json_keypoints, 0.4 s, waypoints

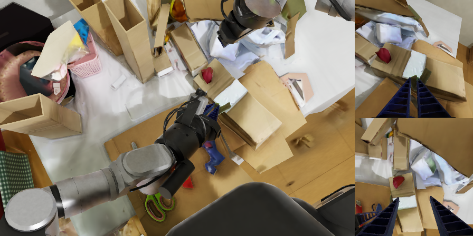R 424 -324 216, 17 6 -98, 4 -100 -6, 59. L 311 -210 120, 27 -83 -49, -87 -43 25, 12. Camera 186 -10 989, 17 -11 -98, -52 -85 0
{"right": {"points": [402.9, -331.8, 333.4, 422.1, -284.5, 217.8, 425.5, -363.8, 213.2]}, "left": {"points": [278.7, -110.1, 178.4, 297.1, -216.5, 123.7, 325.1, -202.7, 115.7]}}

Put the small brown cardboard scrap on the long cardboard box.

{"right": {"points": [402.7, -331.8, 333.4, 422.1, -284.2, 217.8, 425.4, -364.1, 213.2]}, "left": {"points": [256.8, -163.5, 188.1, 264.7, -263.2, 121.0, 284.1, -258.7, 119.6]}}
